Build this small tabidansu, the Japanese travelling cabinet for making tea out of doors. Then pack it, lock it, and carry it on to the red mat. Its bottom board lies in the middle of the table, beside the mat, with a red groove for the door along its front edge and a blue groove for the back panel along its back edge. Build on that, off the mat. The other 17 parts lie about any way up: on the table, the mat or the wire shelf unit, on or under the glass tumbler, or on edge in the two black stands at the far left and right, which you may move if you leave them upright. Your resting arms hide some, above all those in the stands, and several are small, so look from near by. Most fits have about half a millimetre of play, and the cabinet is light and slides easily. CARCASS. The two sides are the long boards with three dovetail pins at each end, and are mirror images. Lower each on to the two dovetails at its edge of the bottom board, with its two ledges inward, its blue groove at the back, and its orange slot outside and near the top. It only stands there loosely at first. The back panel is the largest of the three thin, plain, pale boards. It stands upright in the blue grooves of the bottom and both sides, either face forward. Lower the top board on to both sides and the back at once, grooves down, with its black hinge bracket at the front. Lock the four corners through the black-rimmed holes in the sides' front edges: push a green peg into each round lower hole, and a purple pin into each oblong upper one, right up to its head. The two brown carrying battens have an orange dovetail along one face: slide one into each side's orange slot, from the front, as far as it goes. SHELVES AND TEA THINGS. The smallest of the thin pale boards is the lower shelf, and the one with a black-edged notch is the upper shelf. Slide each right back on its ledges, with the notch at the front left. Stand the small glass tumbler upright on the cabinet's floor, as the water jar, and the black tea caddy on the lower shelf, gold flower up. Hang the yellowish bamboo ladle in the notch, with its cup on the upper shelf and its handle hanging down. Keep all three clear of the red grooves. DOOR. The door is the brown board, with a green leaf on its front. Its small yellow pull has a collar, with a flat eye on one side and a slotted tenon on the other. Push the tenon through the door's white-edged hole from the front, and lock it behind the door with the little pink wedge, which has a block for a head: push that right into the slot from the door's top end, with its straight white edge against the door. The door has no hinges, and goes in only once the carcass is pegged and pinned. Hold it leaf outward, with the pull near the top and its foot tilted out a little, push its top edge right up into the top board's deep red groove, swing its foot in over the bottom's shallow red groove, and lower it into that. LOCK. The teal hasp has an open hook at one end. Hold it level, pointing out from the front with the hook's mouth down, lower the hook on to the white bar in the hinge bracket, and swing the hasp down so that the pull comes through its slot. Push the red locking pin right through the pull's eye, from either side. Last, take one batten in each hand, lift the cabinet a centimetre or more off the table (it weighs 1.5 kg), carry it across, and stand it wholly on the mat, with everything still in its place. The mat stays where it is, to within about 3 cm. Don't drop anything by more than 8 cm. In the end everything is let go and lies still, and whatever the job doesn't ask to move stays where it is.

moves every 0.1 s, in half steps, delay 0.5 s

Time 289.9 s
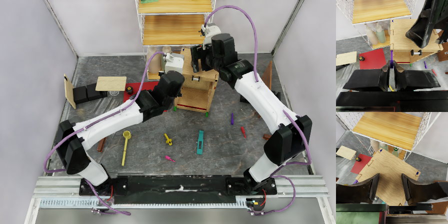C560 R528666409467546582593500537070 L503670386519534592598501480009

R495524493491494498500 L504500514
R495524493491494498500 L504500514
R495524493493494496500 L504498514
R495524493493494496500 L504498517
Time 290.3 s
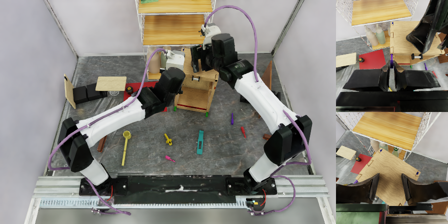C560 R528666409467546582593500537070 L504670390519534592598500480009

R495524493493494496500 L502498515
R497524494493494496500 L502498513
R497524494493494496500 L502498507
R495524493493494496500
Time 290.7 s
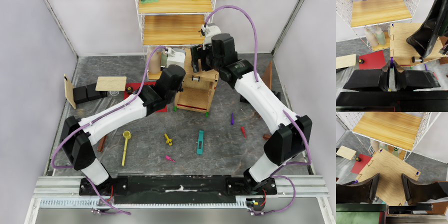C560 R528666409467546582593500537070 L504670392518534592598501480009

R495524493491494498500
R495524493491494498500
R497524494493494496500
R495524493493494496500
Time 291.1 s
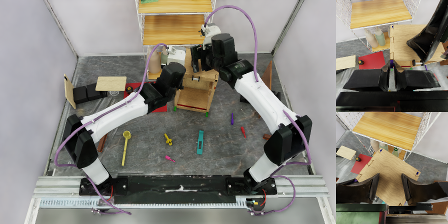C560 R528666409467546582593500537070 L504670394519534592598501480009

R495524493493494496500
R495524493493494496500
R497524494493494496500
R497524494493494496500
R497524494491494498500
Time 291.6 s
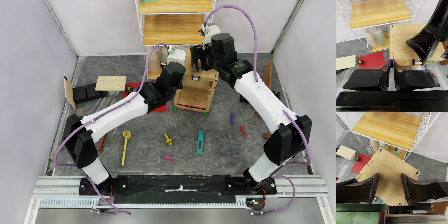C560 R528666409467546582593500537070 L504670394519534592598501480009

R495524493491494498500
R495524493491494498500 L501498501501500499515
R493524493493494496500 L501498501501500499515
R495524493493494496500 L501500501501500499513
R495524493493492496500
R497524494493494496500
R495526493493492496500
R493524493493492496500
R495524493493492496500 L503498494
